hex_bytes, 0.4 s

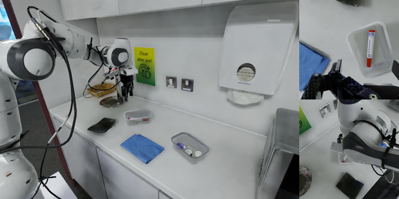R -138 397 873, 2 100 -1, 21 0 98, 86. Camera 574, -2 42 91, 100 4 0

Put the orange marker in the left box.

7FA80480180080080000D
